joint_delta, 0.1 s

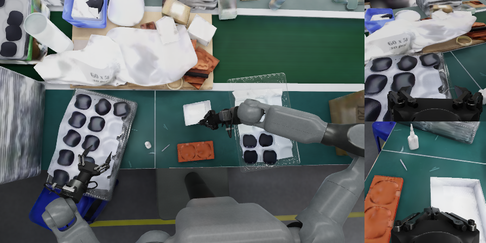R joints 27 49 -91 101 53 -17 -31, 388 14 90, -8 56 -83, 99 15 1, 2. L joints 108 -61 -87 -115 -19 28 60, 289 460 188, 74 -29 -61, -37 -93 -1, 89. Camera 322 153 1128, 8 -6 -100, -5 -100 5

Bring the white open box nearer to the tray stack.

R493566511462498506478498
